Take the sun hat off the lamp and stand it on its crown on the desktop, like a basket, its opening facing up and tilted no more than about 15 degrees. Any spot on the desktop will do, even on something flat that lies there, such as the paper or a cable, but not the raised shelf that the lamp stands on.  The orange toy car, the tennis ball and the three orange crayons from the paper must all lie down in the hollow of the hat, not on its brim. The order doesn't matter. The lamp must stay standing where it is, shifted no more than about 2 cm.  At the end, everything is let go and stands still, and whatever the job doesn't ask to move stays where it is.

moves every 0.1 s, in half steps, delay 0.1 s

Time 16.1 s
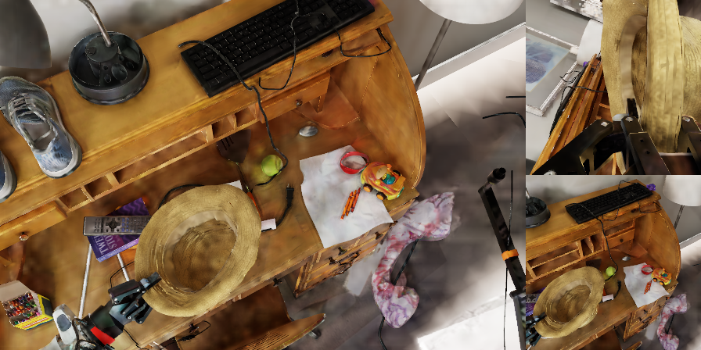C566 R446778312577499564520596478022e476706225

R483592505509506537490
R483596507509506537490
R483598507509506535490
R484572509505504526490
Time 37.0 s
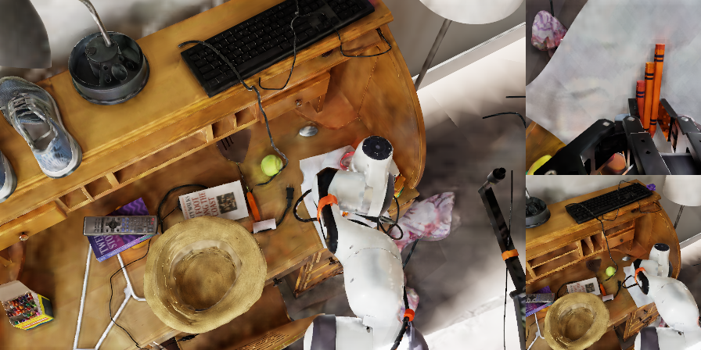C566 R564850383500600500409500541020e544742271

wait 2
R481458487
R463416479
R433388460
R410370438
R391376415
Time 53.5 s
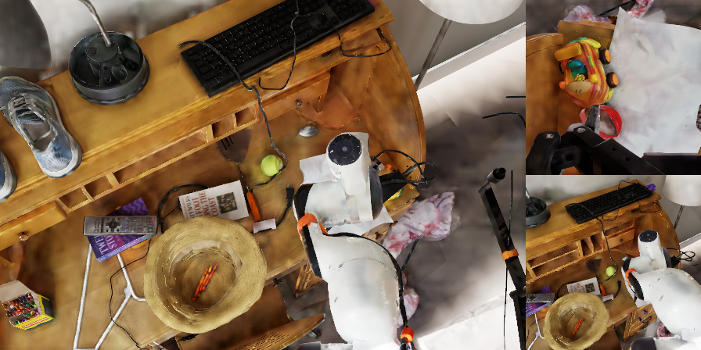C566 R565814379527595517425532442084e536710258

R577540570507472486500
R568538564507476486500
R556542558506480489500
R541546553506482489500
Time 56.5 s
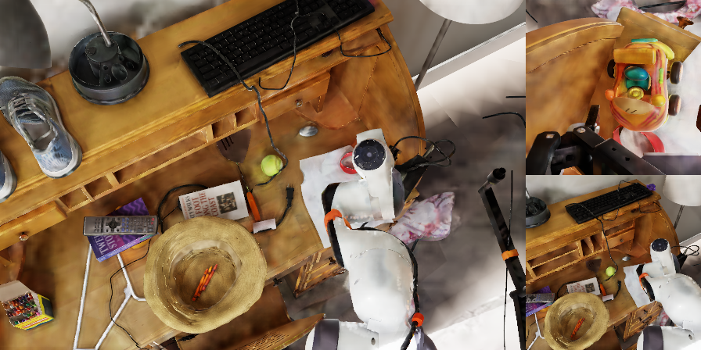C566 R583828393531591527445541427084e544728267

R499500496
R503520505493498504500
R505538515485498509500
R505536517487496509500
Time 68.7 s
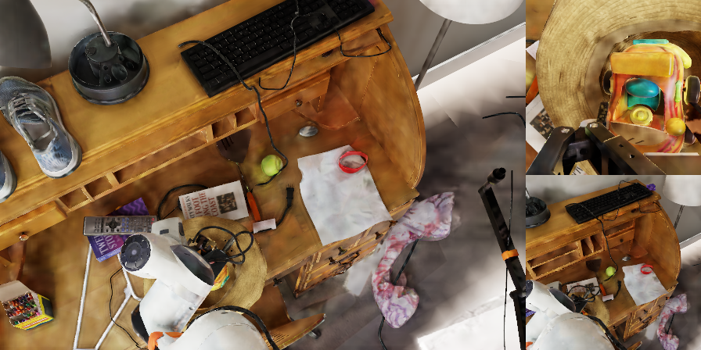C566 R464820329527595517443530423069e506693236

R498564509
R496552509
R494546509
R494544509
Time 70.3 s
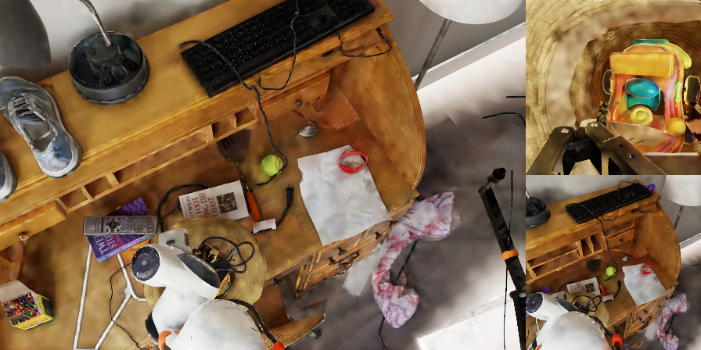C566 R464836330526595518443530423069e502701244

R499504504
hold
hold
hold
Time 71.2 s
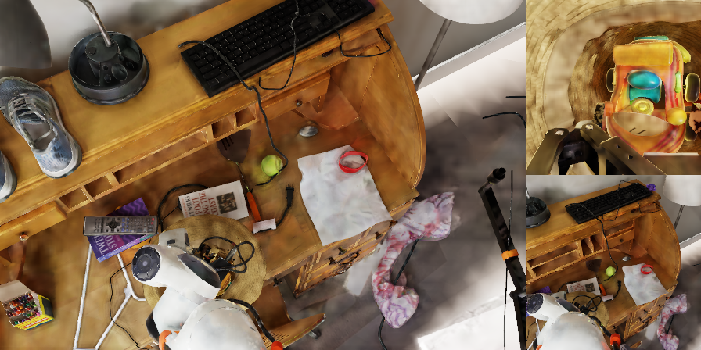C566 R463837331525595519443530424084e501701244

hold
hold
hold
hold
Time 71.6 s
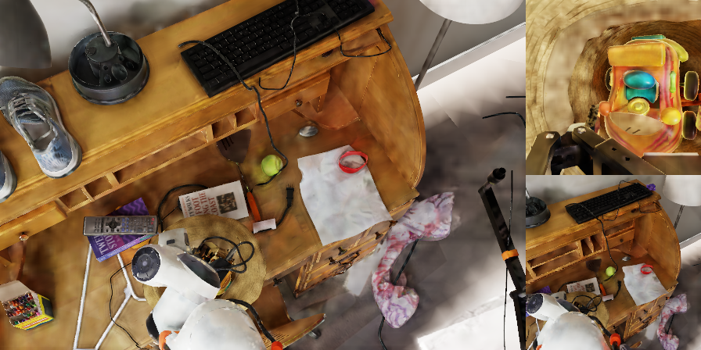C566 R463837331525595519443530424084e501701244

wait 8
R490454490
R478408480
R486372501502498500500
R500350518502498498500
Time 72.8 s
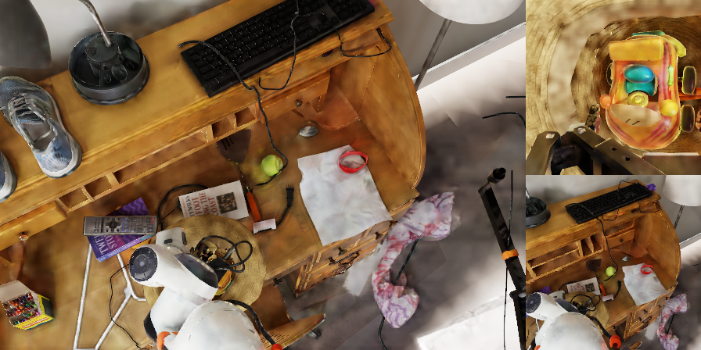C566 R461830331525594521444532424084e502699241

R520374541503494495490
R536408556503492495490
R544442567501490494492
R540468555499490494500
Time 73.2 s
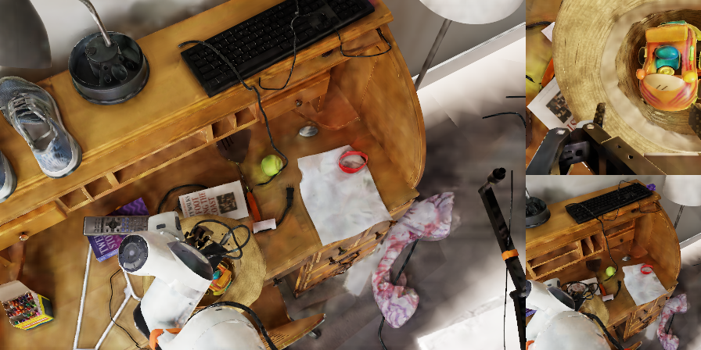C566 R464813339526593527445537425074e505694237

R539480564500490492500
R537484572502488491500
R539488586504486491500
R531492573503488493500
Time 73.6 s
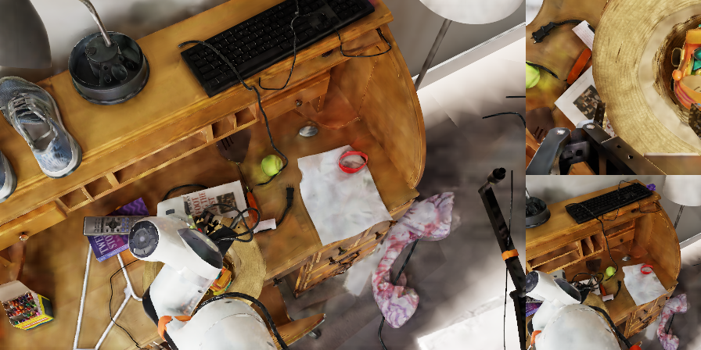C566 R470810348528591530449541425074e506695238

R532498579505488493500
R531502586507486493500
R534504597509484492500
R526504580505486495500
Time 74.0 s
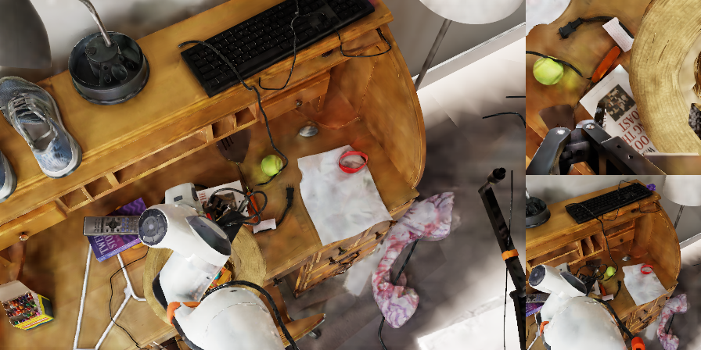C566 R476810358531589535453546425074e506698242

R529510584505488495500
R532512589507488495500
R536514599509486494500
R528514582505488495500
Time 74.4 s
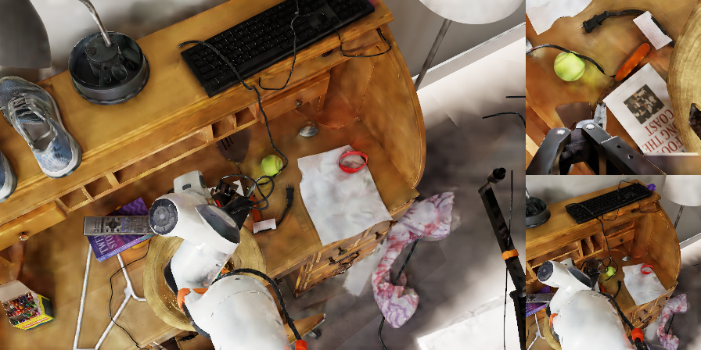C566 R481811368531586540457550425074e506702247

R529520584505488495500
R530522588507488495500
R534526597507486495500
R528522582505488495500
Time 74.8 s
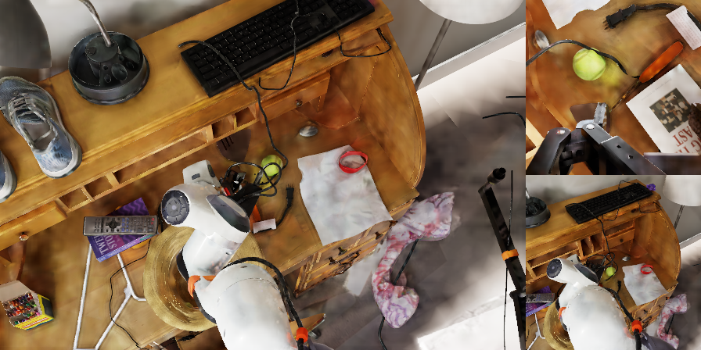C566 R486814378532584544461554426074e506708252

R529528586505490495500
R530530590507490495500
R530532592507490495500
R535540595507492496500
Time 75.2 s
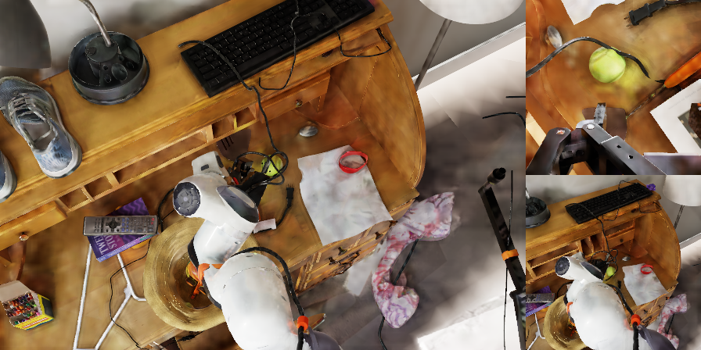C566 R491819388533582547463557427074e507716258

R536546597505492497500
R529538584504494499500
R525536577
R520532569502496502500
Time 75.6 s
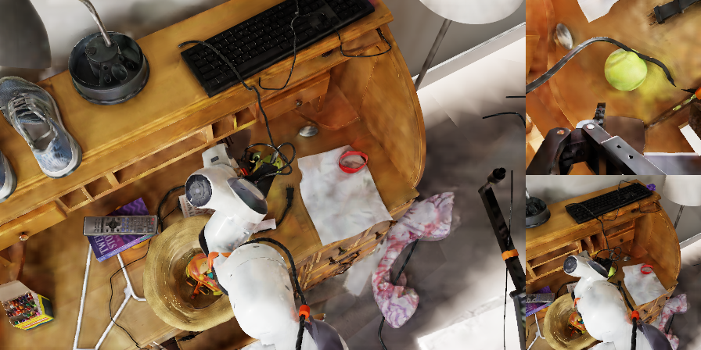C566 R496825398534580550465560428074e508725264

R514528562
R510522549
R507520544499500504500
R507518537497502507500
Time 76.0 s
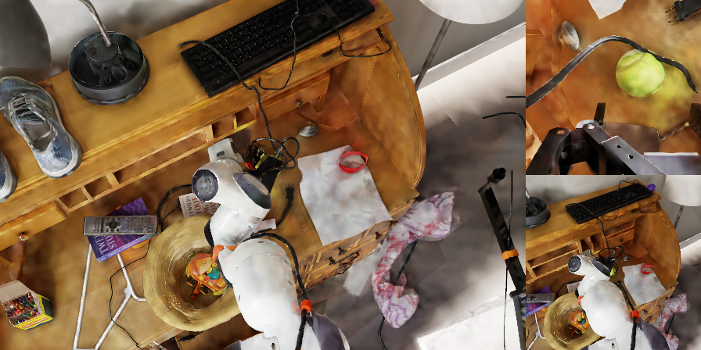C566 R499829403534579551465561429074e508732267

R507516533495502507500
R510516529495502507500
R509516527493504505500
R509516523493504505500
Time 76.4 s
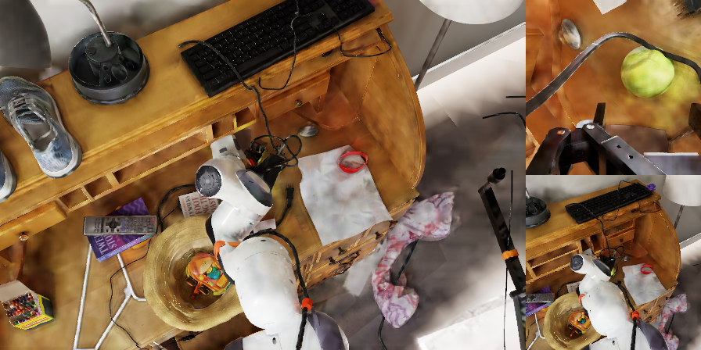C566 R500831407533579551462561430074e509738269

R509514523493502505500
R506512519493502505500
R505510515493500505500
R504506511493500505500
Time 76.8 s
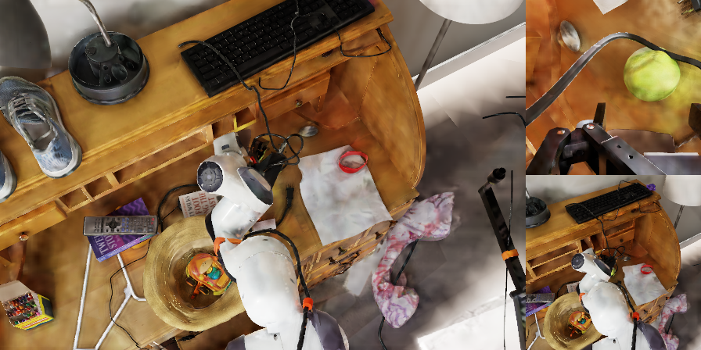C566 R500833409534580550461560431074e510741270

R504504507493500505500
R503502505493498504500
R503502504493498504500
R501500504495498503500
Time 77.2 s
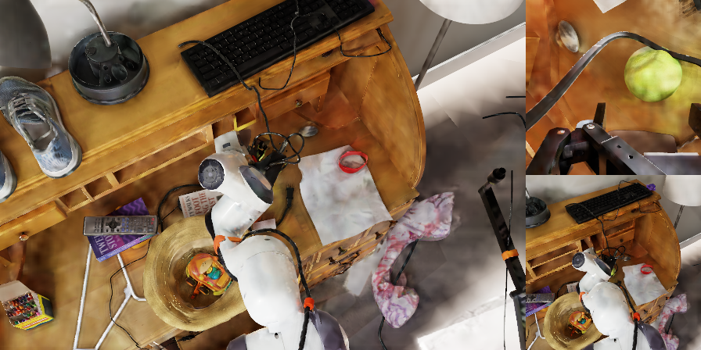C566 R501833409533581549460559430074e510743270

R501502504
hold
hold
hold
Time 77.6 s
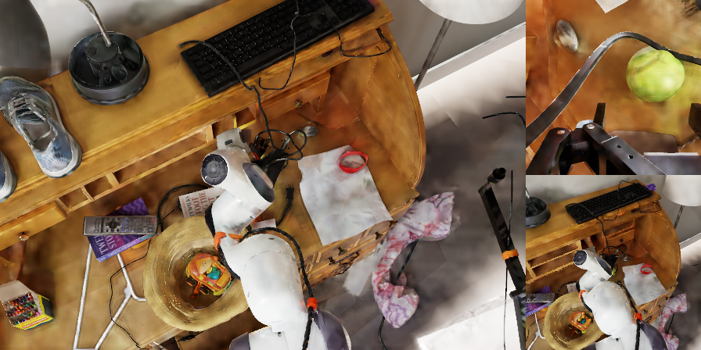C566 R501833410532582548459557429074e511744271

hold
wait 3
R508514500500506502500
R517532503499514506500
R524544506500518508500
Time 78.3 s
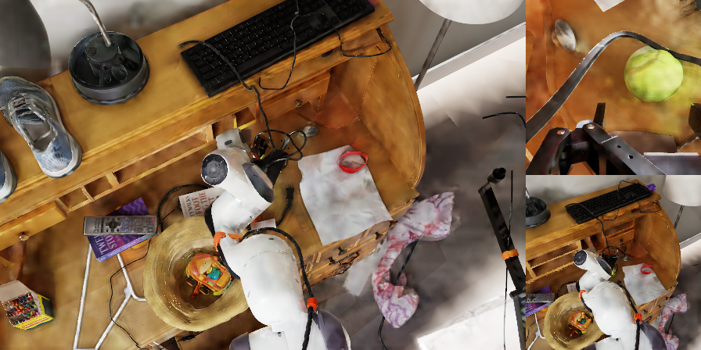C566 R501835409532583546458556429074e511746271

R527550511500520508500
R521540512504516507500
R517532513503518505500
R513526512503518505500
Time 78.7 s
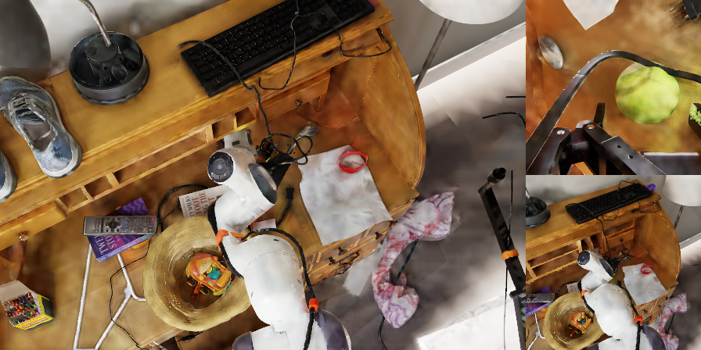C566 R505841410532584543452554431074e512752272

R510520510503518505500
R508518511505516505500
R510516510505516505500
R512516508505516503500
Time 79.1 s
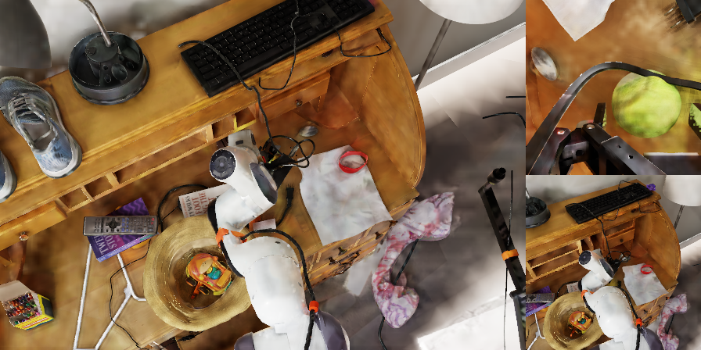C566 R507844410534585540447552433074e513759272

R512516508503516504500
R512516508503516504500
R506510511505512503500
R502508512507506503500e503546495
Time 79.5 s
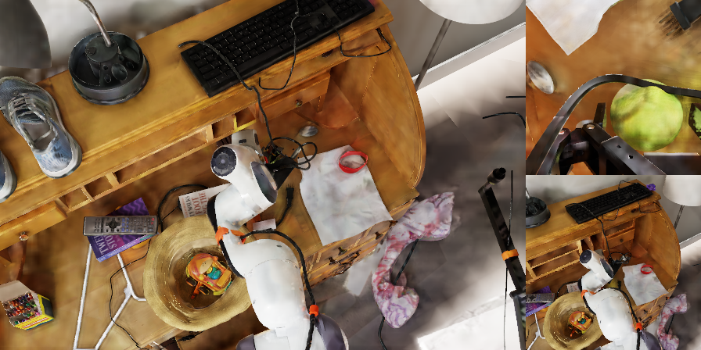C566 R508846410535586537442551436074e513765272

R502504510506504501500e504526497
R504498509506502499500
R502492510505500497500
R502494510505500497500
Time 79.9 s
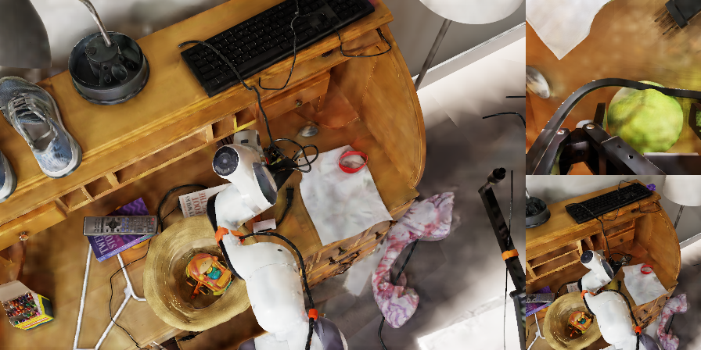C566 R508847410534587537440550437074e513770272

R504496507
R505498505
R503500504
hold
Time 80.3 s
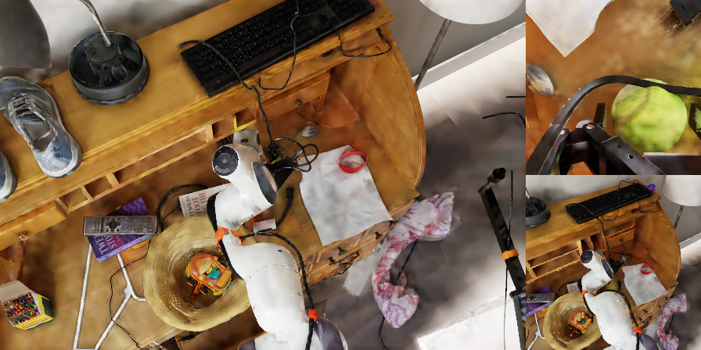C566 R508847411535586538441551438074e513770272

hold
hold
hold
hold
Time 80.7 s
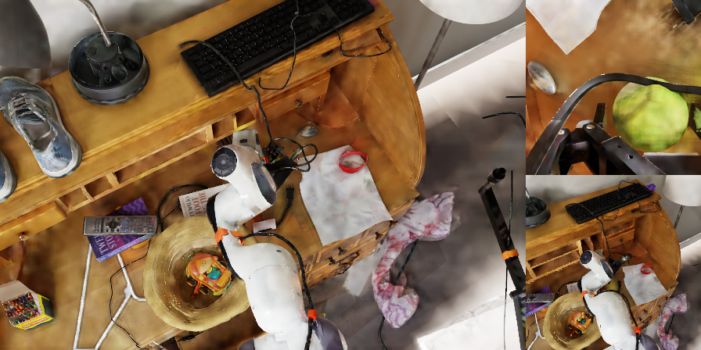C566 R508846411535585539441552438074e513770272

hold
hold
R502502498498500500460
R502502498498500500460
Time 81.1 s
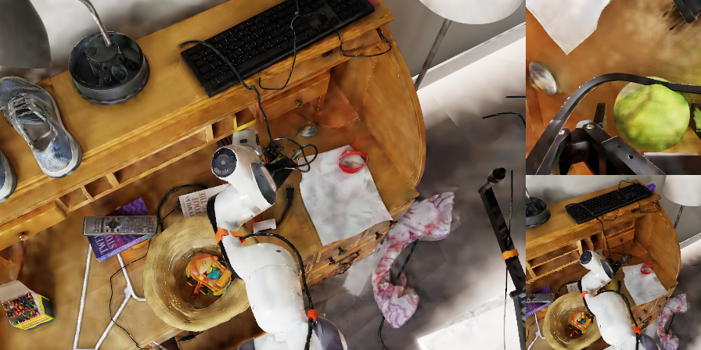C566 R508846411535585539441552439071e513770272

R502500498498500500460
R502500498498500500460e500494500
R502500498498500500460e500494500
R498500498498500500460
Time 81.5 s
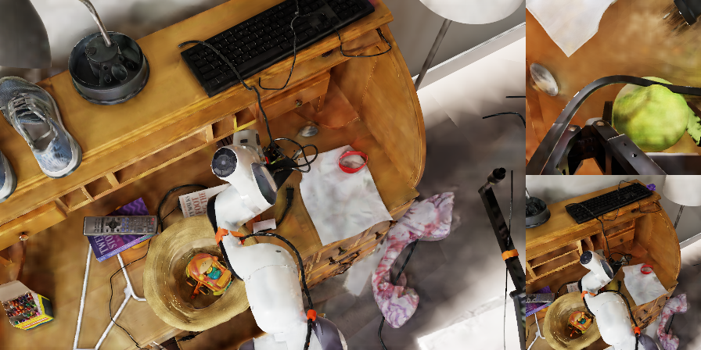C566 R509846411536585539440553440062e513771272

R494500499
R494500499e502494502
Re504492501
Re504492501
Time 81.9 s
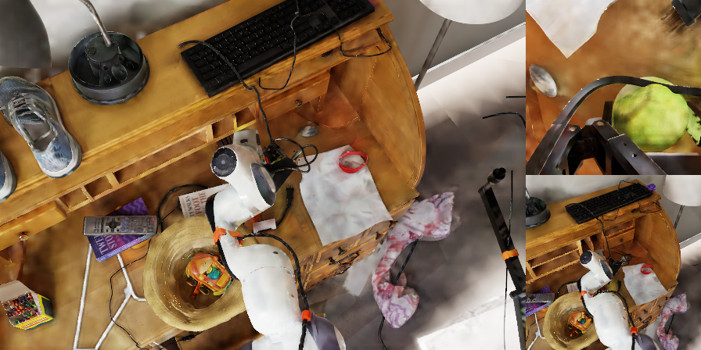C566 R509846411535586538440552439062e513771271

Re505492503
Re507490503
R504500501e509488504
R506500499e509484504
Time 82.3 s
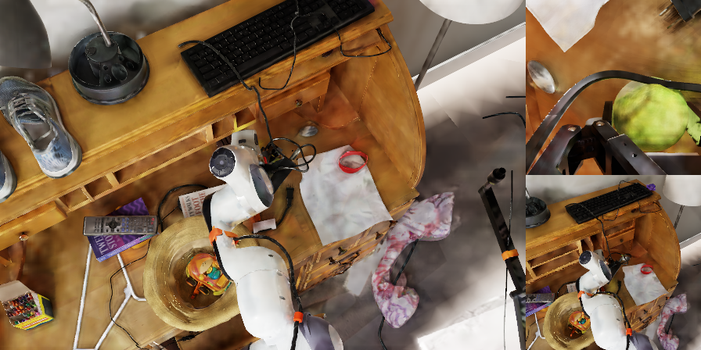C566 R508846411535585539441552438062e512772271

R506500499e509482504
R505500497e507480505
R505500497e507478505
R504500497e507478505
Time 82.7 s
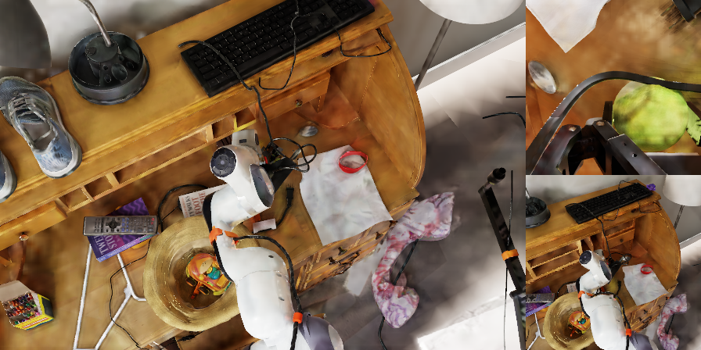C566 R508846411535585539441552438062e512773271

R504500497e507478505
R504500497e507478505
R504500497e507478505
R504500497e505478505
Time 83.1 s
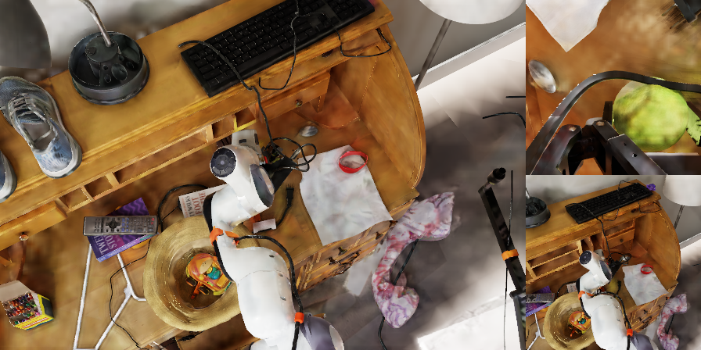C566 R508846411535585539442552438062e513773271

Re505478505
Re503478504
Re503478504
Re503478504
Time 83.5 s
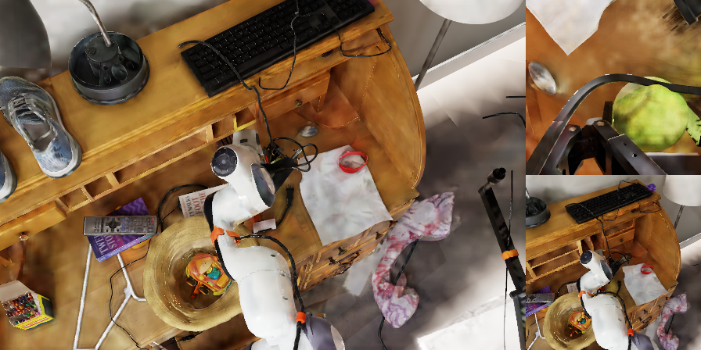C566 R508847411535585538441552438062e513772271

R492492500502496500490
R484484501502490498490
R475470499503482495490
R471458498503476495490
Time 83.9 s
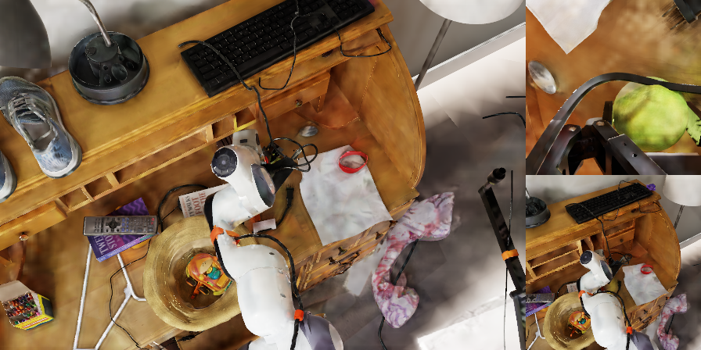C566 R507846411534585540442553437062e510767271

R472444493502474491490
R478434490502472489490
R479424486502472487490
R478420482503470485490
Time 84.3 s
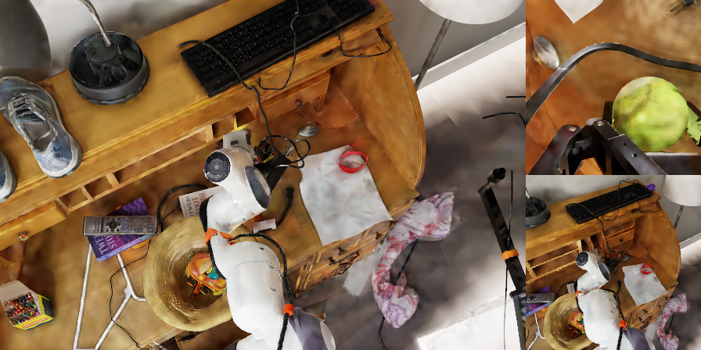C566 R502840411533583545451555432062e505754270

R480418461505476483490
R480418441507482482490
R482424422506492489490
R483426412505504497490
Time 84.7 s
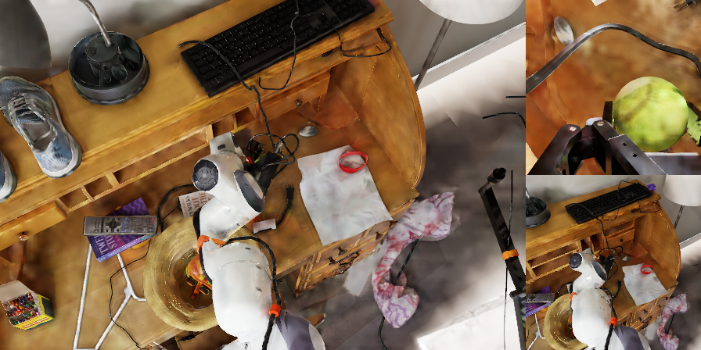C566 R496831405535580549463560429062e498740265

R486428411504510501490
R489428413505516505490
R489430414504520509490
R489432414504522511490
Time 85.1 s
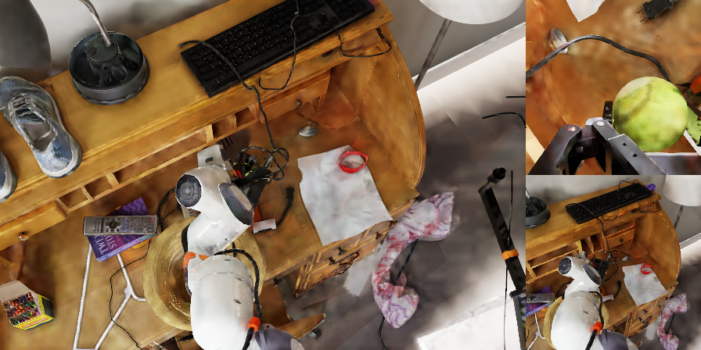C566 R492824392537580547457559432062e492726257

R498444437504518509490
R495444436502522510490
R493444434500526512490
R488440431501530514490
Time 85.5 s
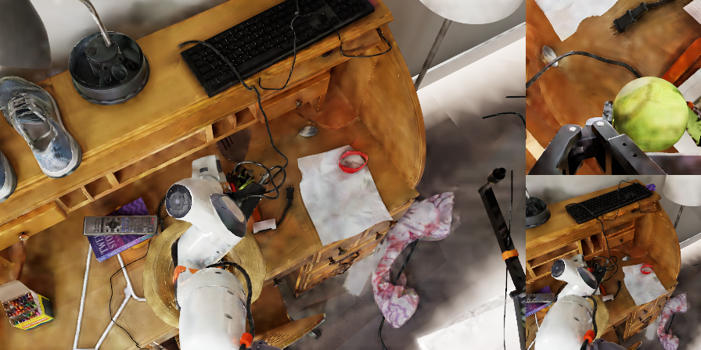C566 R489819381538582542448557436062e490715250

R481438426500534518490
R479438423500538520490
R481446436500532520490
R481448434500536520490
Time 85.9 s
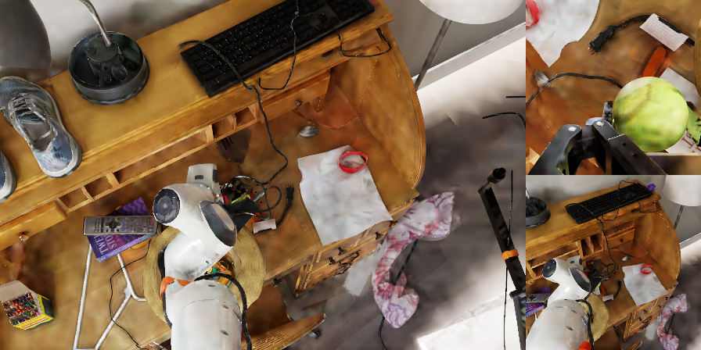C566 R484813368538586535434551445062e490708243

R479450433499540525490
R484456450500532520490
R480456449500534522490
R477456443499540525490
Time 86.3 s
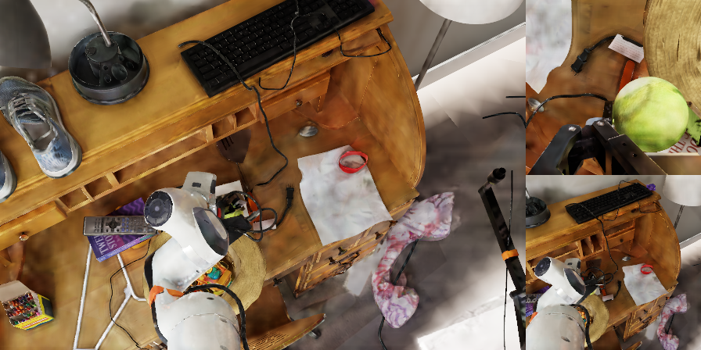C566 R481809358535590527422544456062e491702237

R471458436497546527490
R465456436498548529490
R463460438498550529490
R462462440498550529490
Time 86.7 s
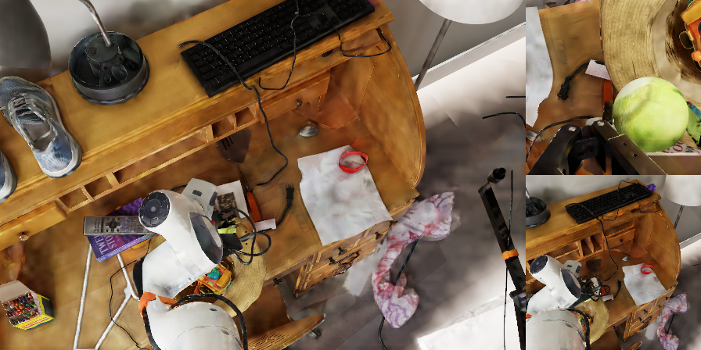C566 R475806346530594516409533474062e493697232

R462468442498550531490
R460470445498550531490
R461476447498550531490
R459478447498550531490
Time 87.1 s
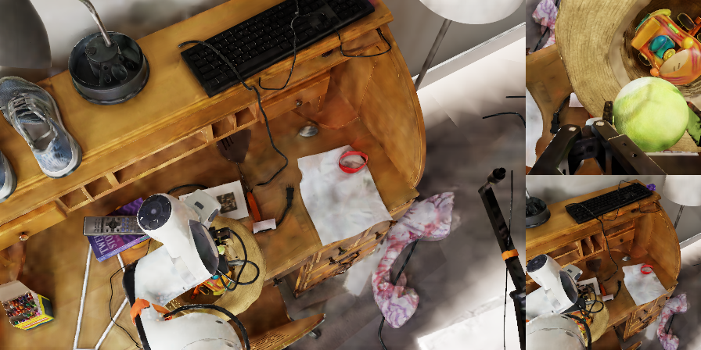C566 R469805335520598507402521496062e496693228

R453484448498552531490
R454488452498550529490
R463488469498538523490
R467492480502528520490
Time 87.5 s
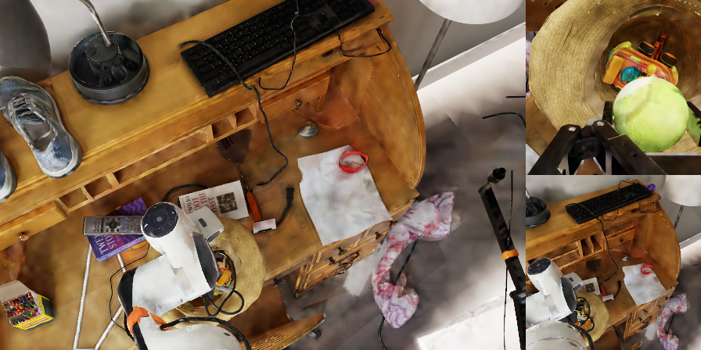C566 R463806325511599500402511518062e498690225

R471494487503522518490
R472496493505520515490
R473494499507518515490
R474492505507514513490
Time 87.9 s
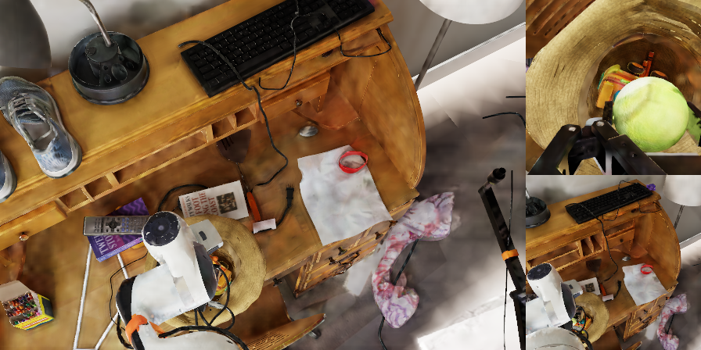C566 R460808320507600498404508525062e499689223

R477490509507512513490
R480488512507512513490
R480488514507512513490
R480488514507512513490
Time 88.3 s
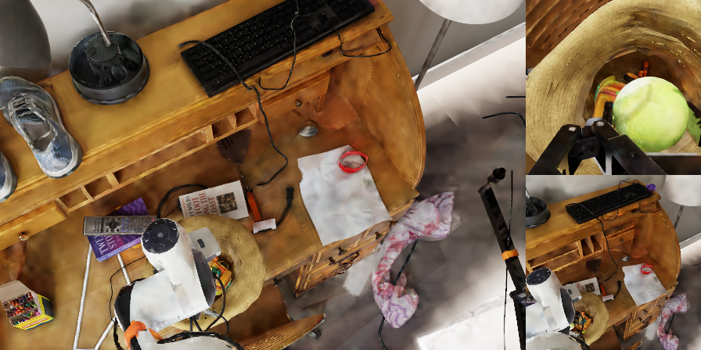C566 R458809317505600497404506529062e500688222

R481486516506512511490
R484484522508510511490
R487482525508508511490
R489482527508508511490
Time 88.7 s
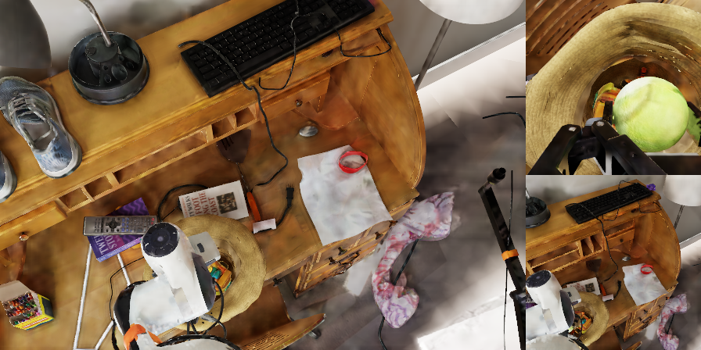C566 R457810315504600497405505530062e500688221

R489482529508506509490
R489482529508506509490
R493484526505506507490
R498488521503504505490
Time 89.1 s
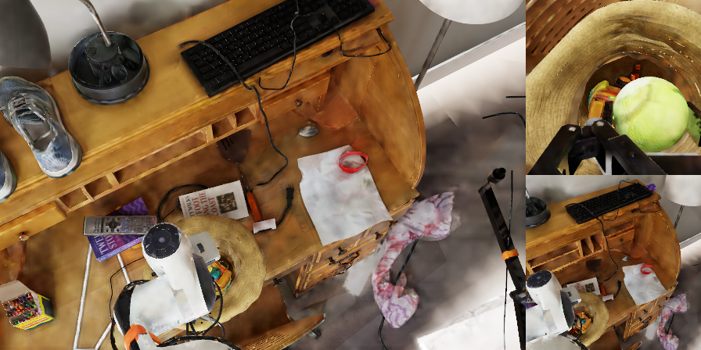C566 R456809317501600499405501532062e500688221

R501492516
R502496512
R502500508
R499502504
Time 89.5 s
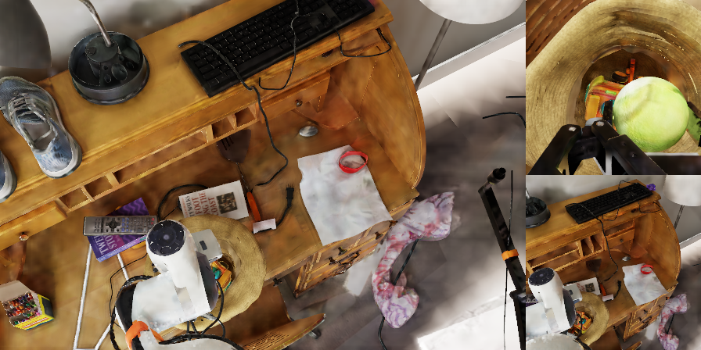C566 R456807319499600500406499534062e501687221

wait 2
R500504500
R500504500
R500504500
R500504500
hold
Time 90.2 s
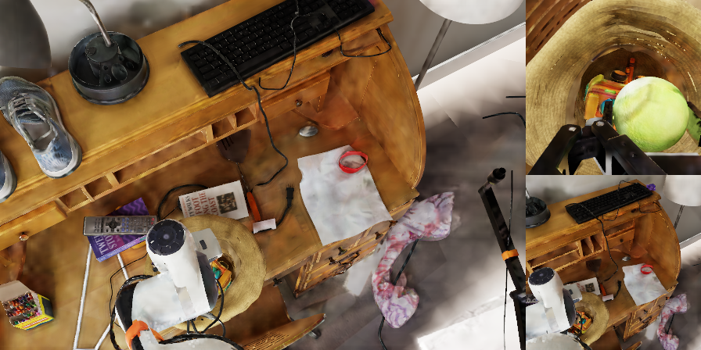C566 R456807319500600500406500534062e501687221

hold
hold
hold
hold
